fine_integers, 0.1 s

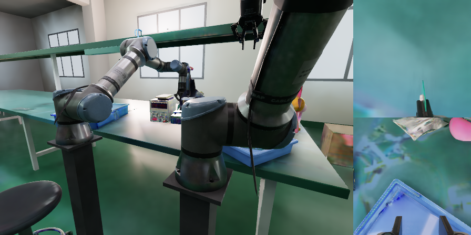R 370 -362 417, 47 1 -88, 0 -100 -1, 40. L 743 131 75, -26 -5 -96, 20 -98 0, 2. Camera -422 -451 302, 85 46 -25, 47 -88 0
36980,-36248,41700,-30403,20,-7550,3965,74322,13119,7505,30695,3166,-4178,215

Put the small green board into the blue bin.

36994,-36243,41711,-30400,10,-7572,3986,74714,13252,7825,30708,3158,-4173,0
